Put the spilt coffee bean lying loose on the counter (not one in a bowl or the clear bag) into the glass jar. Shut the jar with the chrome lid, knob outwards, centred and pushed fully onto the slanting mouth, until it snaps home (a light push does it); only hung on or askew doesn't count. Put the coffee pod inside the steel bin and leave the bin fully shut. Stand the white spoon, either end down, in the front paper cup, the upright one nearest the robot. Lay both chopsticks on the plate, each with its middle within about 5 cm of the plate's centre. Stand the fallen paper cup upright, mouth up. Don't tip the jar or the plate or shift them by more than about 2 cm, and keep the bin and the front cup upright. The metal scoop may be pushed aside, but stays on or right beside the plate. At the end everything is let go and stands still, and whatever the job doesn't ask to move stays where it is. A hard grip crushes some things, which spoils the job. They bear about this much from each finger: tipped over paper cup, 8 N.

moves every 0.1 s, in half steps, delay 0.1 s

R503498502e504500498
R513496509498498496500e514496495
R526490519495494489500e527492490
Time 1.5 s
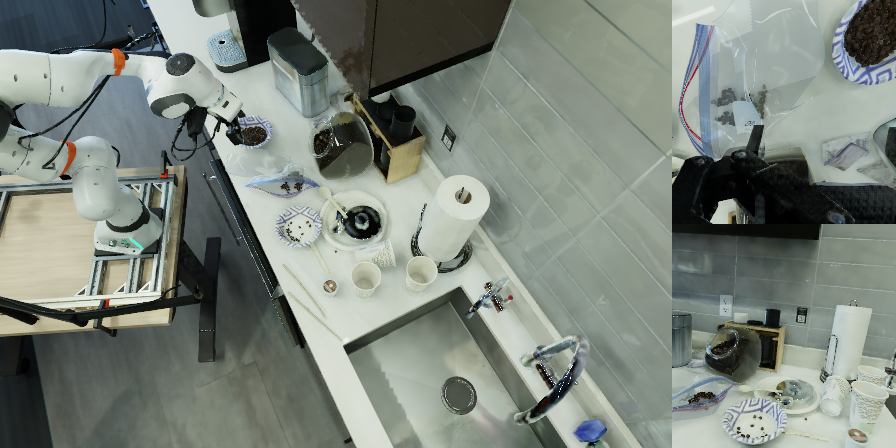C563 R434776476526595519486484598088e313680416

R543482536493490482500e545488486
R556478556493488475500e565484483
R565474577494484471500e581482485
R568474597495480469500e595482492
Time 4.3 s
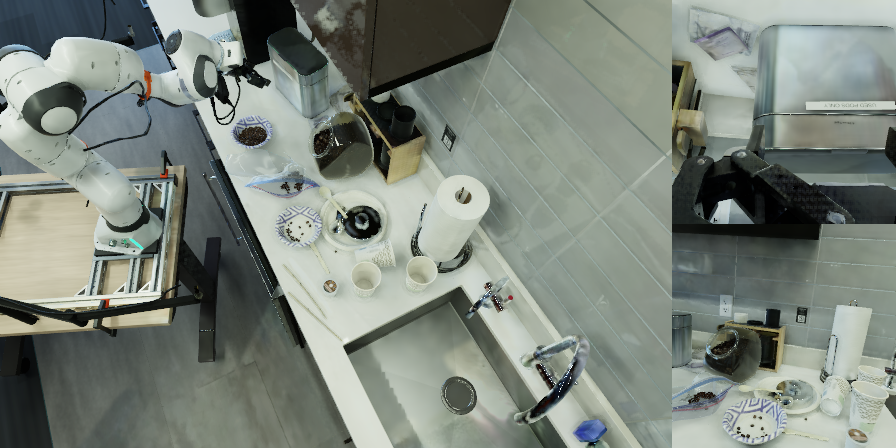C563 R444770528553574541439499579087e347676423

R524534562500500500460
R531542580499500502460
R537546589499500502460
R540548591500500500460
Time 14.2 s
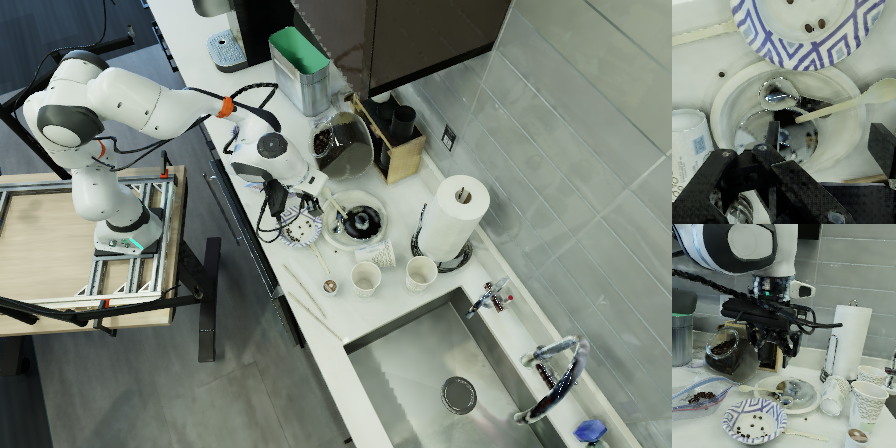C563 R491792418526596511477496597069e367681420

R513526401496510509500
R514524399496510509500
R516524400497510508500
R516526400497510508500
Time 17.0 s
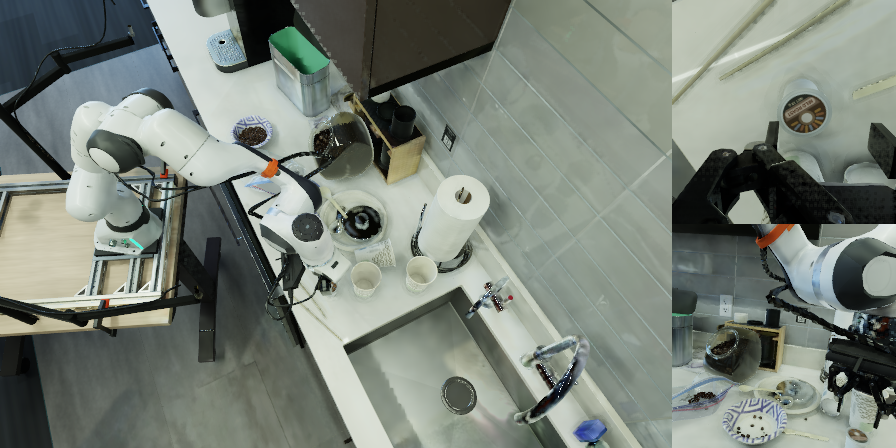C563 R497807365511599502492499600069e391696412

R497498490
R498498496
hold
hold
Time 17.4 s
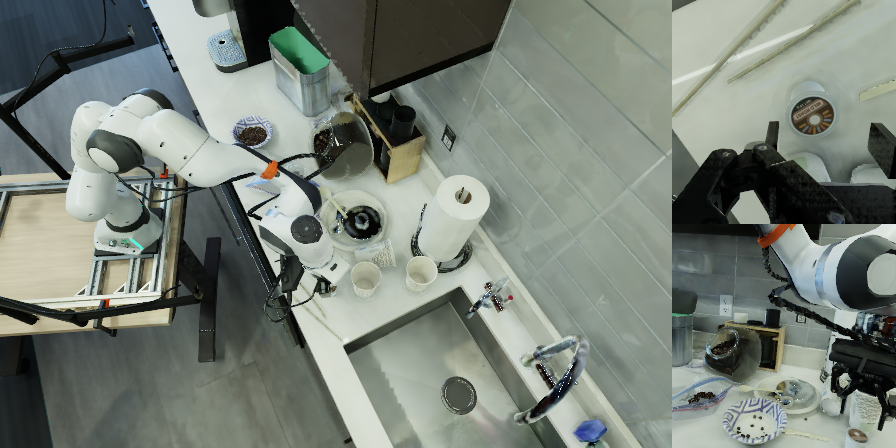C563 R497807363511599501493499600069e392696412

hold
R504518501
R509538501
R513554499
R517560497
R519554494
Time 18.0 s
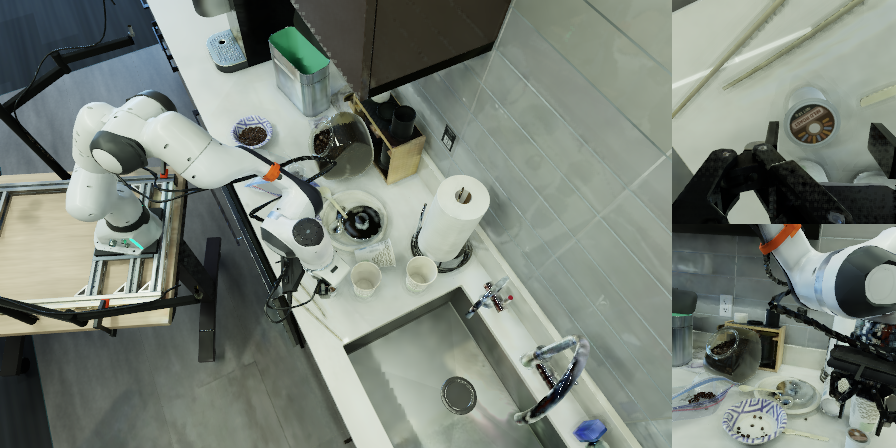C563 R497811364509600502494498600069e393698412

R519546494
R516536495
R516528495
R515518496
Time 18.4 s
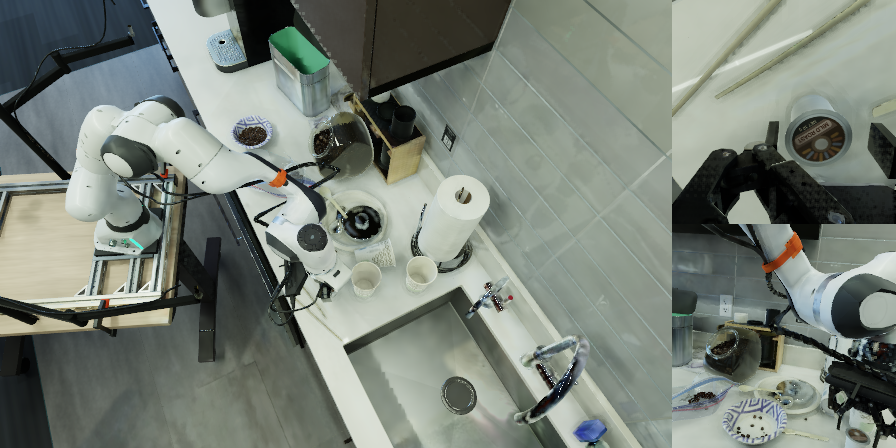C563 R498818364508600502495499600069e397701411

R512516497
R512516497
R512518497
R512522497
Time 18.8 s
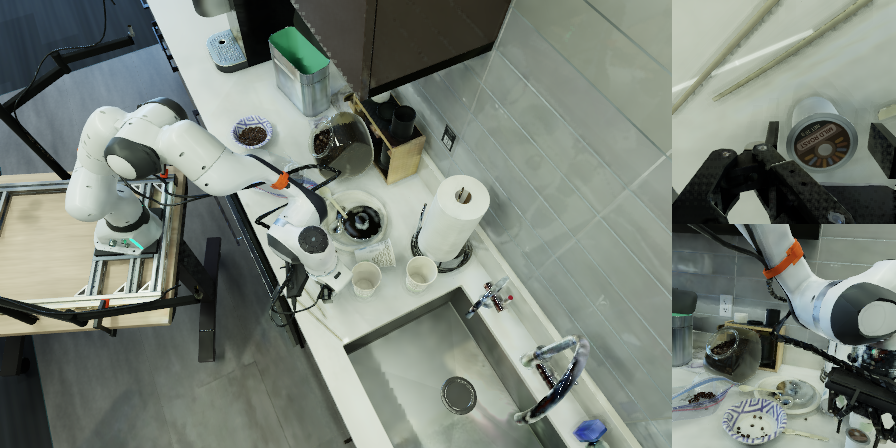C563 R498821363508600502495499600069e398703411

R512518497
R511512498
R511506498
R511502498
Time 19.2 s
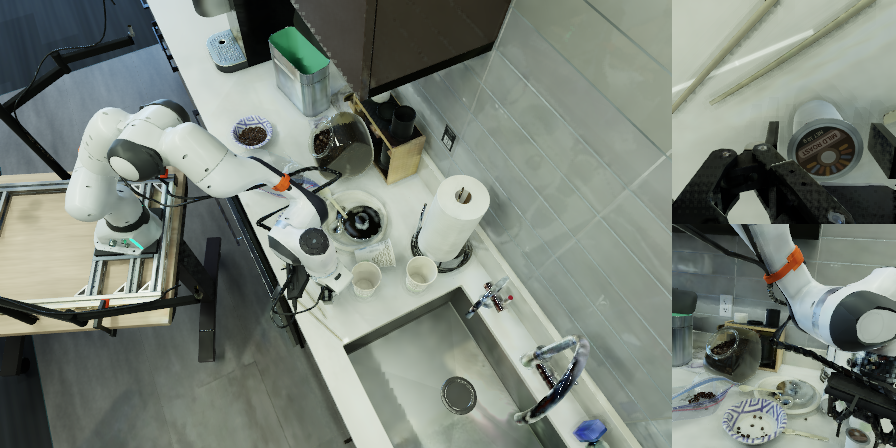C563 R498823363508600502495499600069e399704411

R510502497
R510502497
R506502499
hold
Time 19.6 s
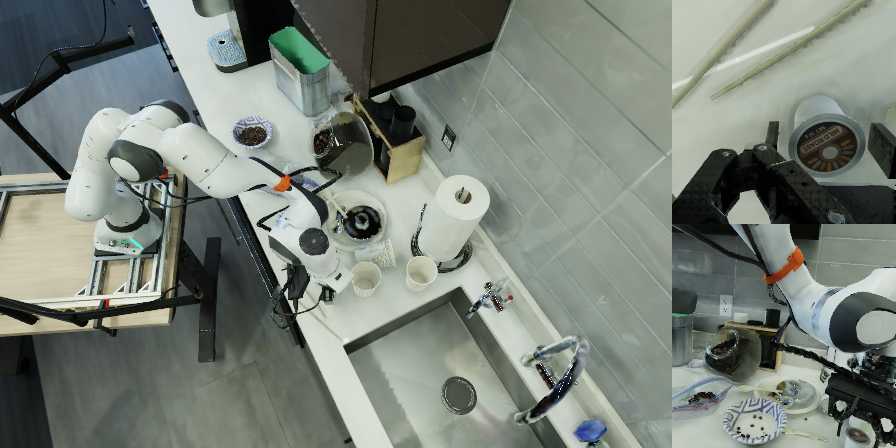C563 R500823363510600502494499600069e399704411

hold
hold
hold
hold
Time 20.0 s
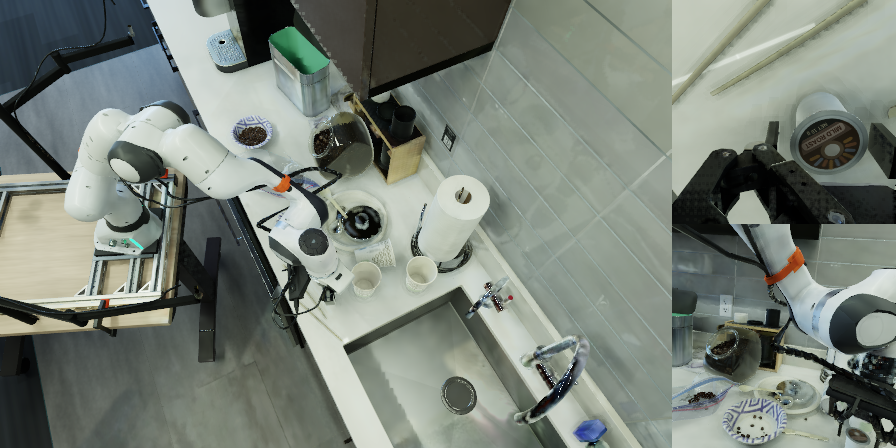C563 R500823363511599501494499600069e399704410

hold
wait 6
R499498502500500500460
R499498502500500500460
R499498502500500500460
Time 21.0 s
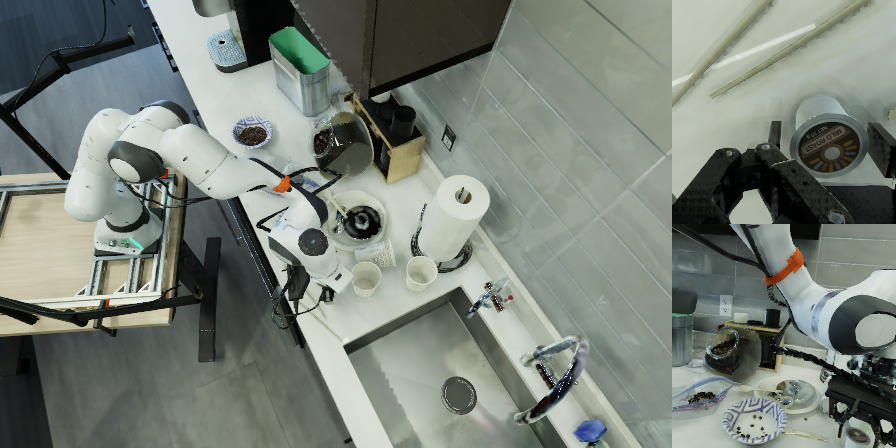C563 R500823363511599501494499600065e399704410

R499498502500500500460
R499498502500500500460
R499498502500500500460
R499498502500500500460
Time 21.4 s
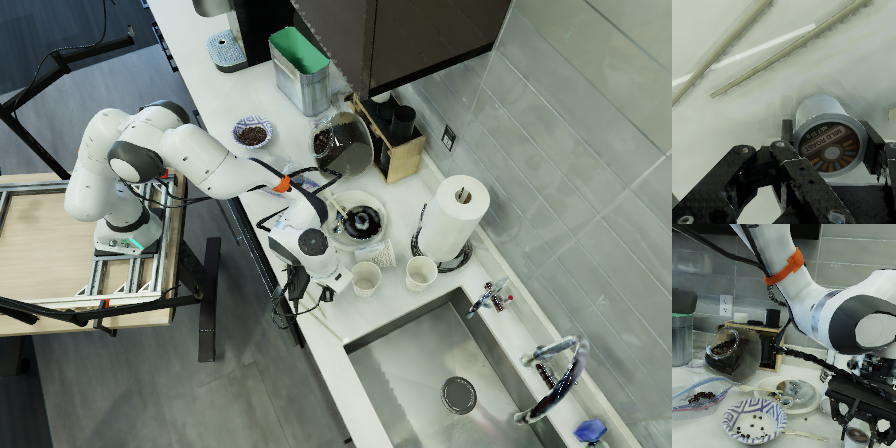C563 R500823363511599501494499600050e399704410

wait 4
R499472504
R500448507
R498422526500498500490
R491406543501494498490
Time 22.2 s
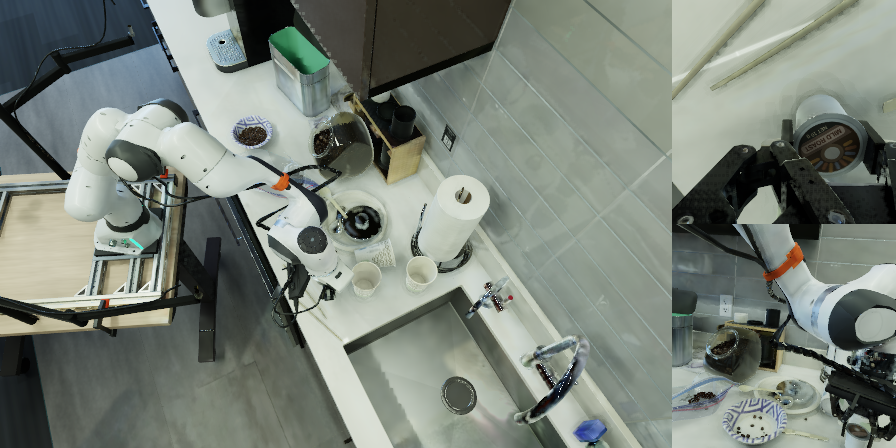C563 R501820364512599502493499600050e397702411

R481398573501488498490
R474396597501484496490
R469396614502480494490
R466398621502480494490
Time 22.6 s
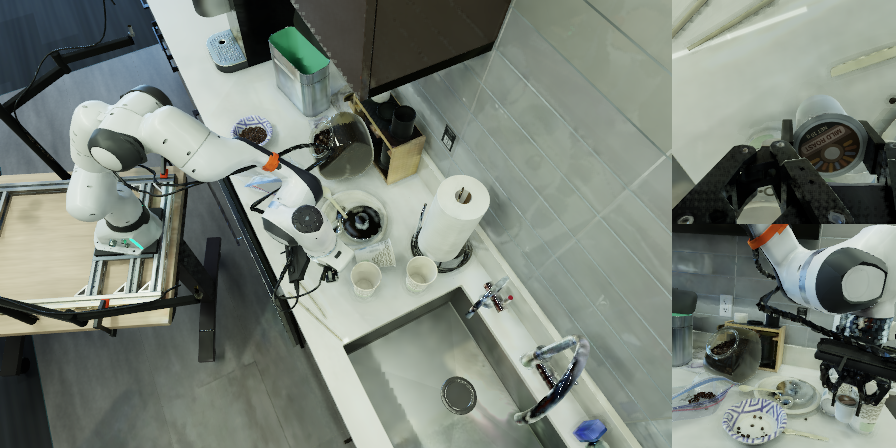C563 R502807372517599504488498599050e391696413

R467404617502480494490
R468410608502480494490
R472424593501484496490
R473438582500486497490
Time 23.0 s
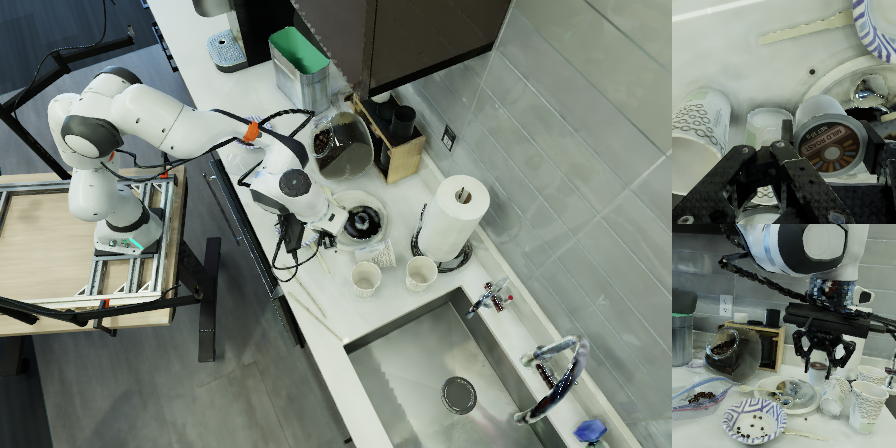C563 R500791394522597510476496597050e378686417

R476450574498488499490
R479458573498490499490
R482462576497492498490
R483464577497494498490
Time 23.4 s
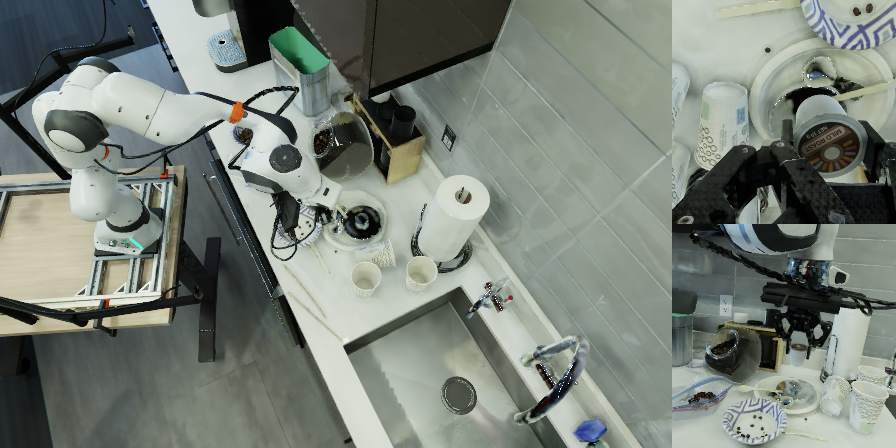C563 R498783406525596513469495595050e371683418

R487468579497494498490
R489472579497496498490
R491478577497496498490
R492482579495498496490
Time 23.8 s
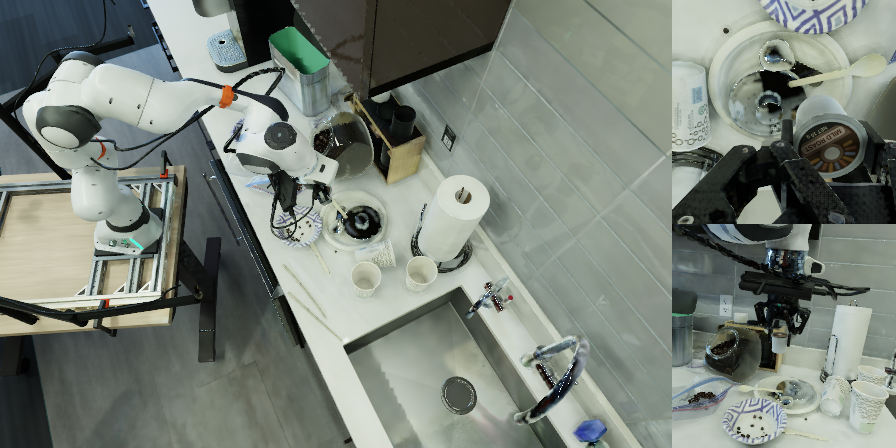C563 R496778422526595516463495593050e366681420

R494484580495498496490
R494484580496498495490
R495484581496498495490
R497484579496498495490
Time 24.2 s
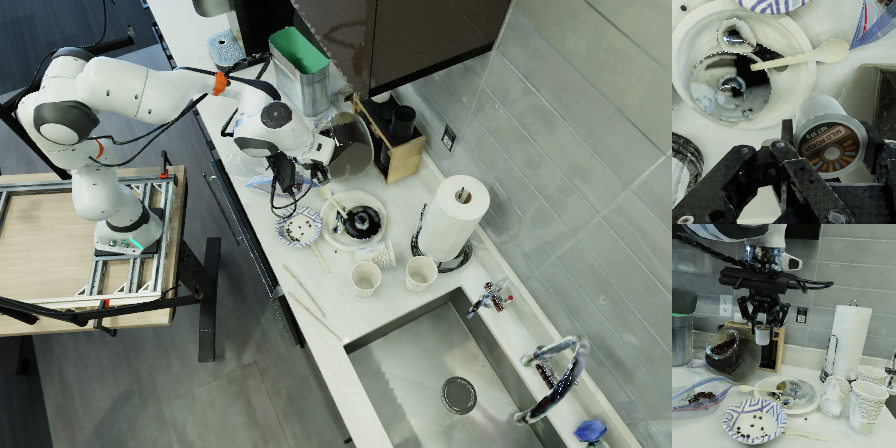C563 R495776435527595517459495591050e363680421

R498484578497498498490
R498484578497498498490
R499482579495498496490
R501482580496498495490
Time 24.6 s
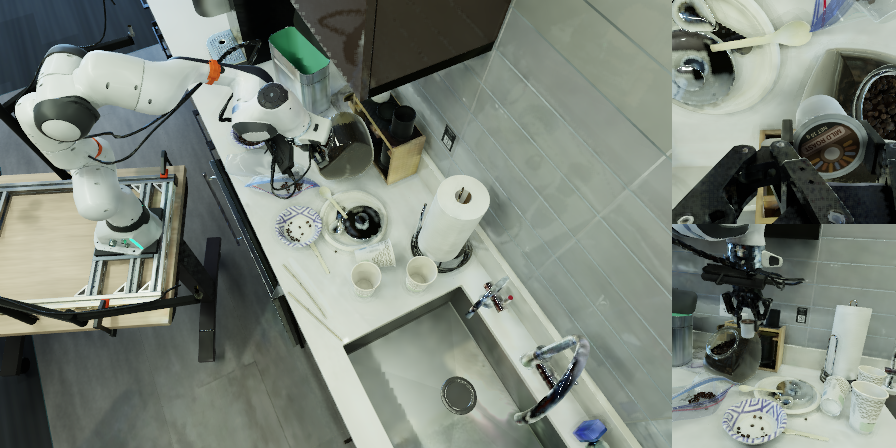C563 R493773451529594520455495589050e361679423

R503482581496498495490
R503484581496498495490
R504484580496498495490
R505482581498498496490
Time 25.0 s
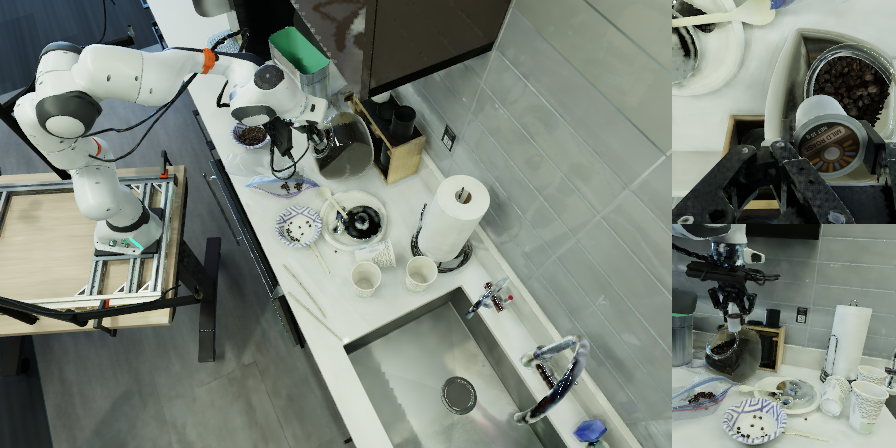C563 R491771465530593521452496588050e360679425

R507482582498498496490
R511480583498498496490
R513480584496498495490
R516482586496498495490
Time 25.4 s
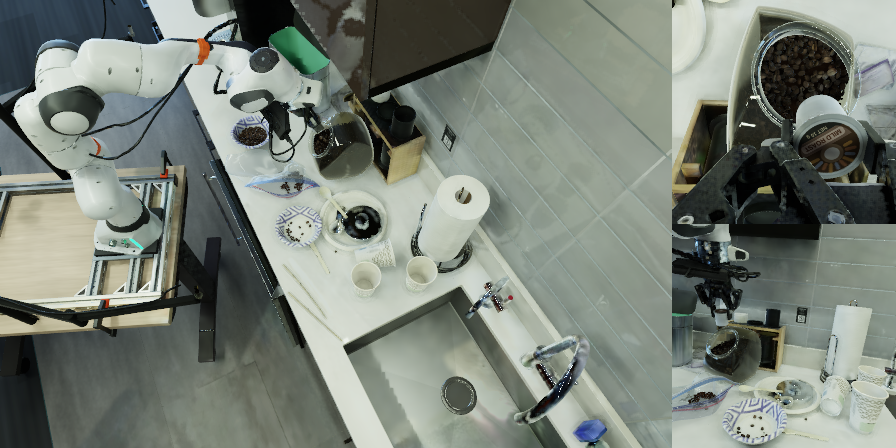C563 R489768479531592524449495586050e360679427

R520484589496498495490
R523488591496498495490
R526490590
R527490592498498496490
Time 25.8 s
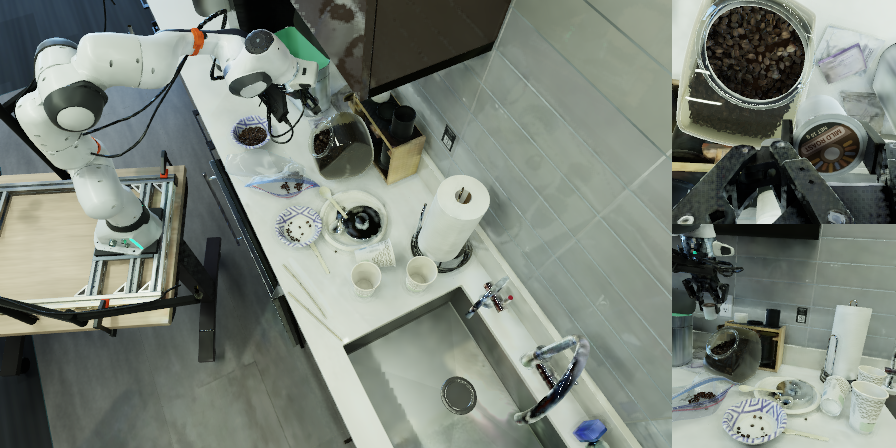C563 R487765493532591525445496584050e360679429

R527490592498498496490
R527490592496498495490
R527490592496498495490
R526490596
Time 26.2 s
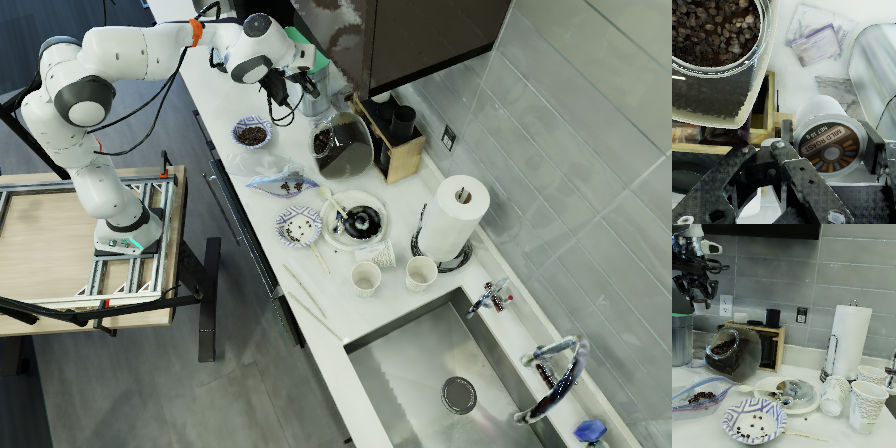C563 R485763506533590527442497581050e362680432

R524492596498500496490
R521494597498500496490
R515498595498500496490
R510498594498500496490
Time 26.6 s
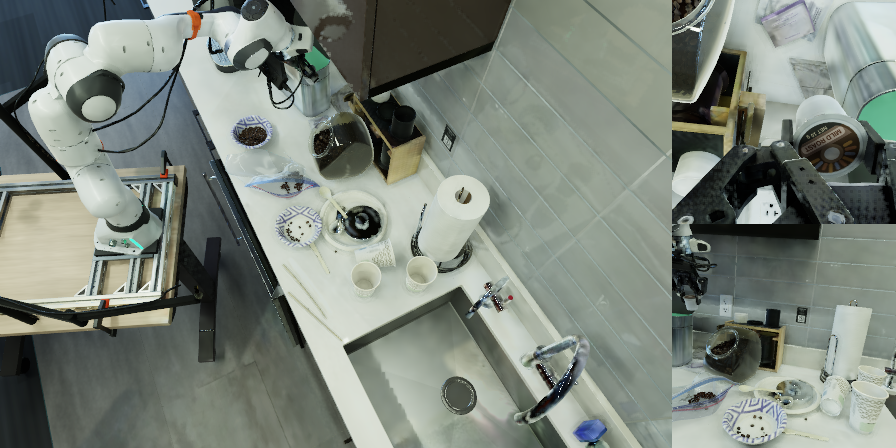C563 R484761521534589529439497579050e365682436

R506500594499502494490
R502502593499504494490
R497504592499504494490
R493506591498504496490
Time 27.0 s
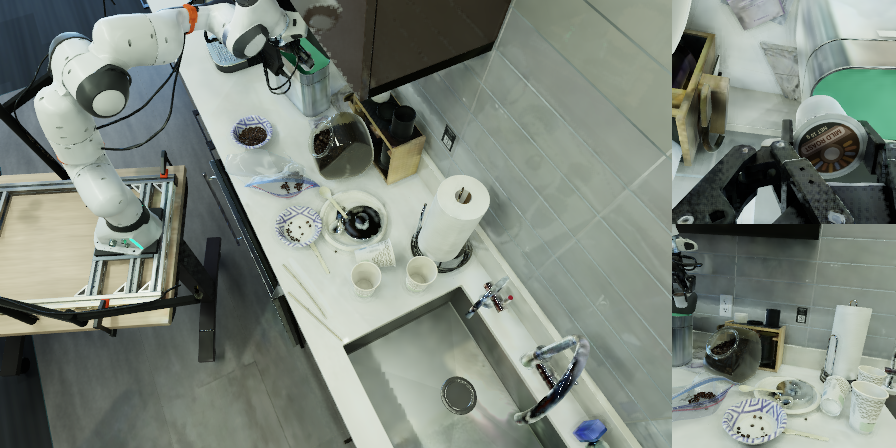C563 R480760535535588531438497578050e366683440

R490506589499504494490
R488508588499506494490
R500508562498506496490
R502510556498506496490
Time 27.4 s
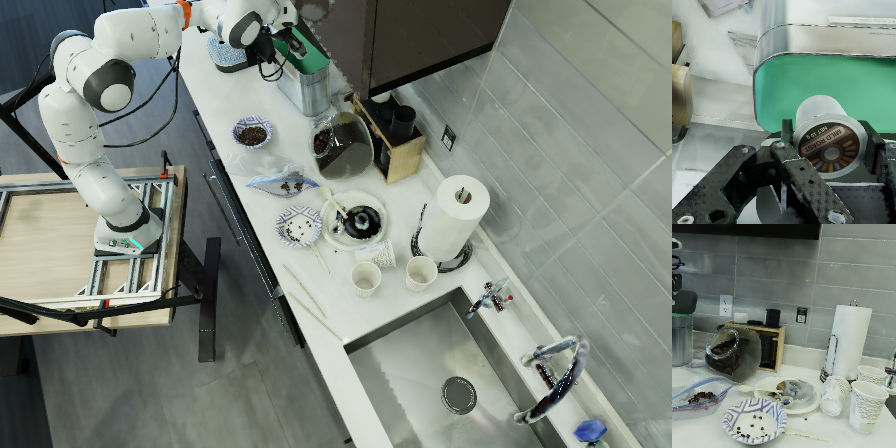C563 R473760547536588532437498577050e366685444

R506508549498506496490
R507508548498508496490
R511508540498506496490
R513508537498506496490
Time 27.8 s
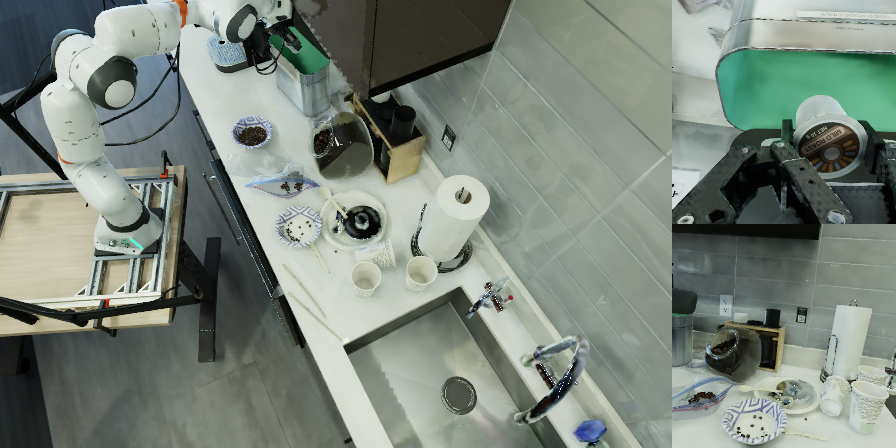C563 R469760554537587532437498578050e366685447

R516508532498506496490
R516508529500506497490
R517508527500506497490
R518508526498506496490
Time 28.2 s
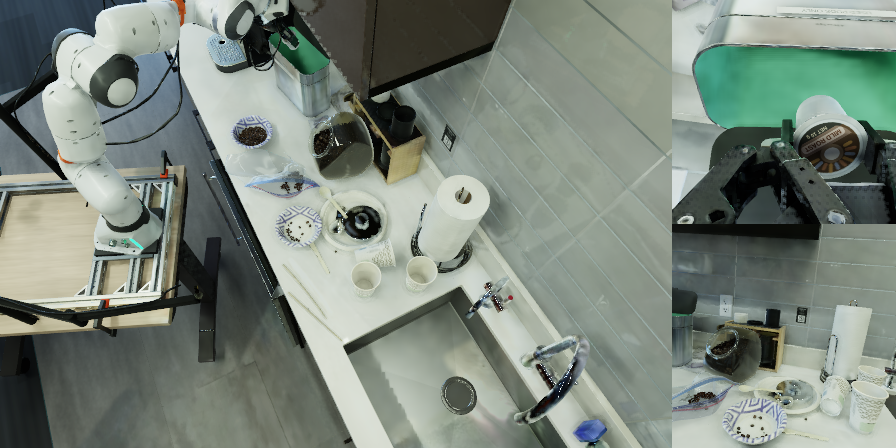C563 R467760558537587533437498577050e366686448

R518508526498506496490
R518508526498506496490
R518508523498506496490
R523508517497506498490
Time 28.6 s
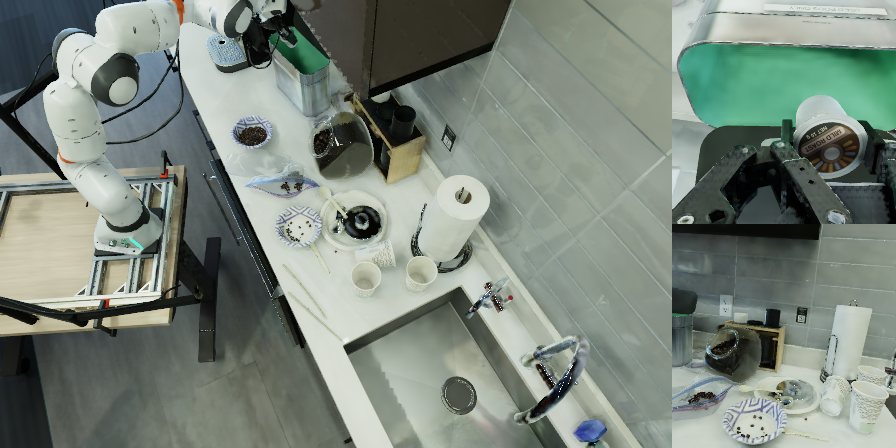C563 R466760560538587533437498577050e366686449

R526506512497506498490
R529506508497506498490
R528508506497506498490
R528508506497506498490
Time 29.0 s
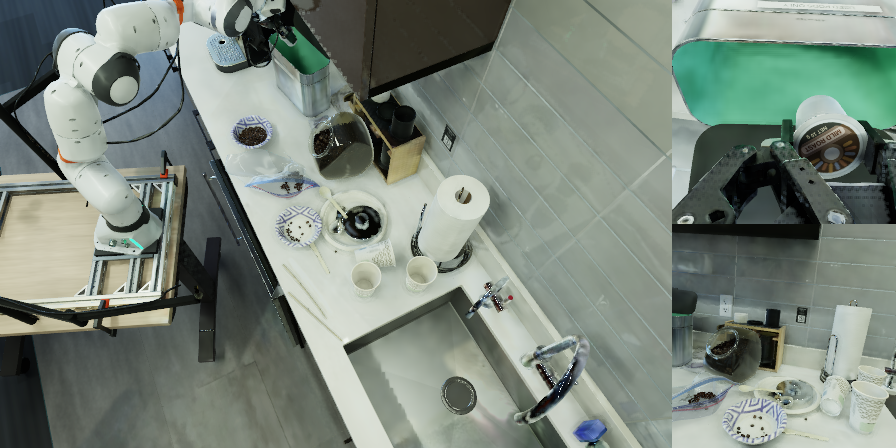C563 R465760562538586533437498578050e367687450

R524508505498506499490
R519506501
R511502498
R505498496
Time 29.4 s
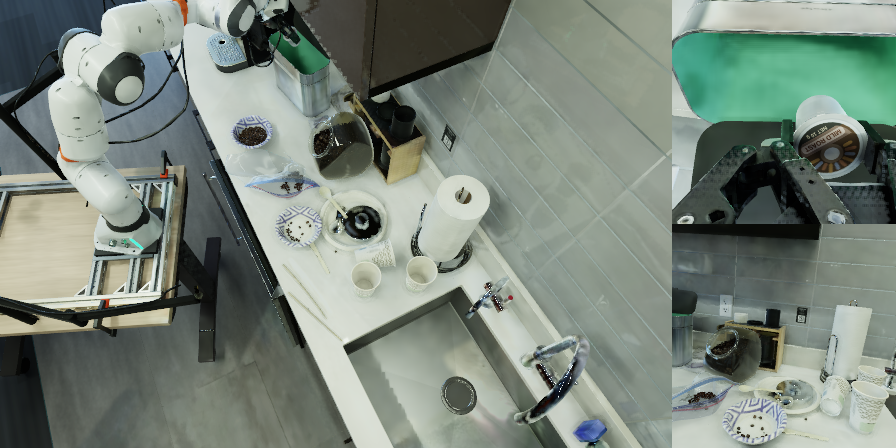C563 R469761563539586532439499579050e368688451

R498496496
R495496496
R495498496
R495500496
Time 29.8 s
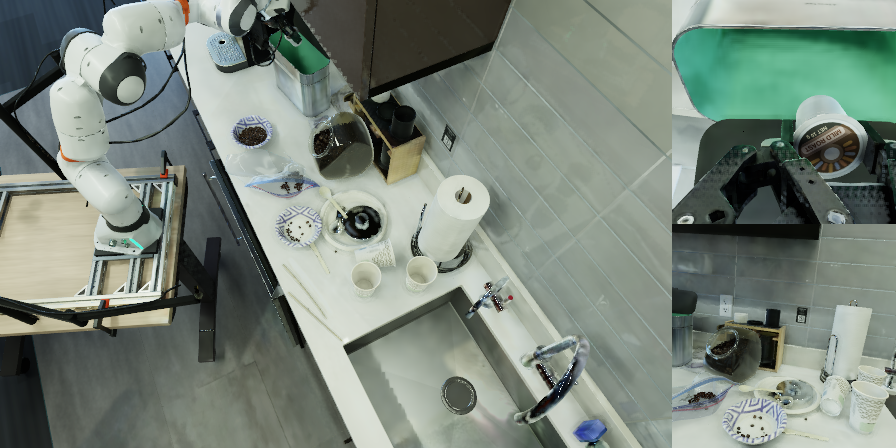C563 R469761563540586531439499579050e369689452

R495500496
R495500496
R495500496
R495500496
R495500496
R497524500498500503490
R502548504495500506490
R506574509493500510490
R513592517492500511490
R519600521489500515490
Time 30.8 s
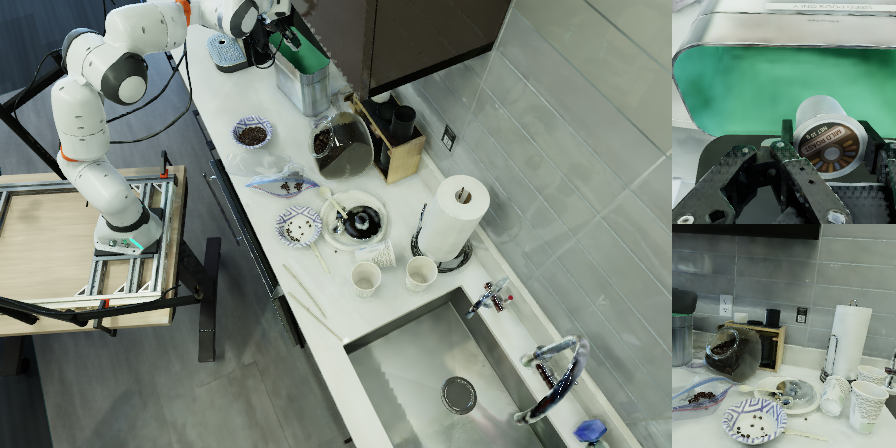C563 R469767562537588528439500580050e370690453

R523600527490500517490
R526598529489500519490
R526596532489500522490
R524596532487498525490
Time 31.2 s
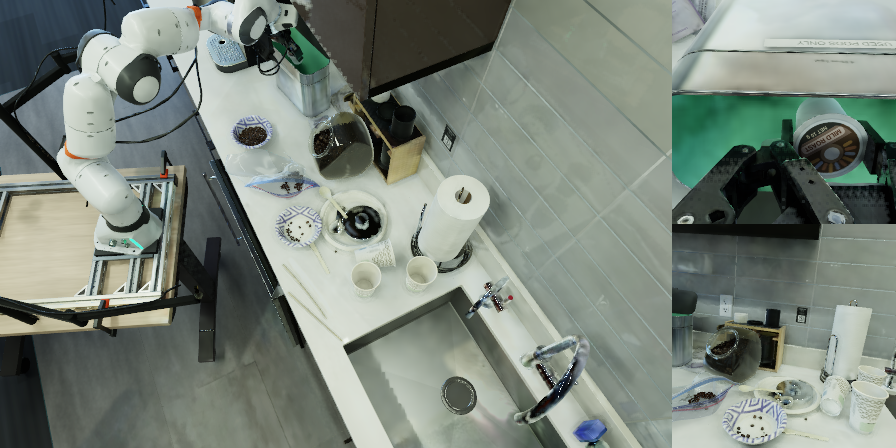C563 R469780562532592522440502580050e374695458

R524596532488496526490
R521594533491496526490
R519590531493496522490
R517566527498496516490
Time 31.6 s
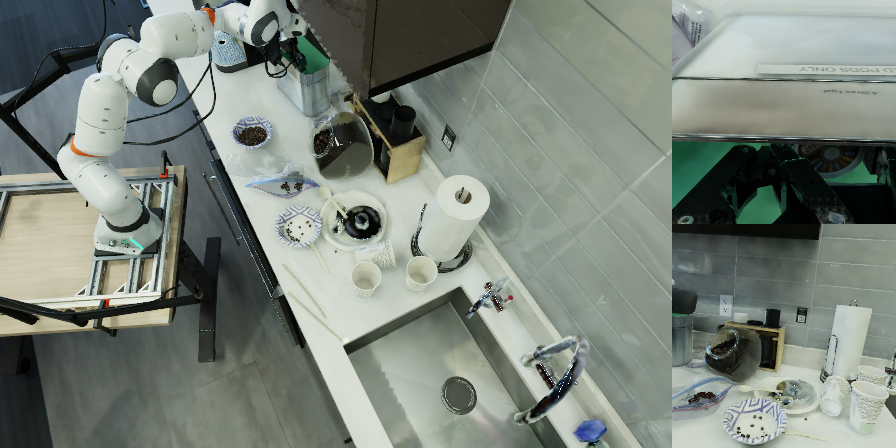C563 R471795562521597511441503580050e381705465

R514558528501496513490
R510550524502498511490
R506548522503498510490
R506538519504498508490
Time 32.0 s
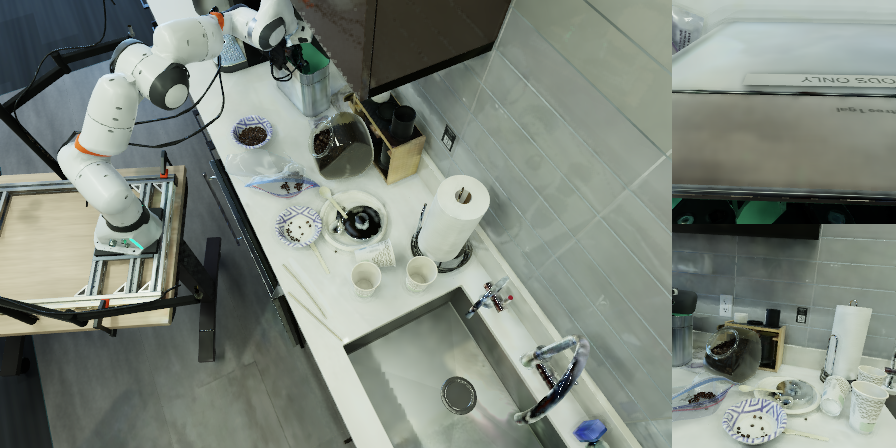C563 R472803563517598508440504580050e385711469

R504536518506498509490
R504532518506498509490
R505530516506498509490
R505526516504496508490
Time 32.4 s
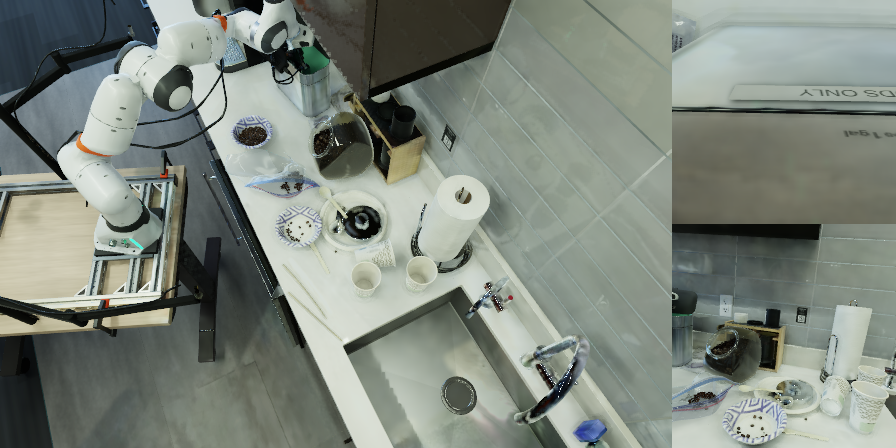C563 R472807564515599507441503580050e386714470

R505526516504496508490
R504526515504496508490
R504528515504498508490
R504526515504498508490
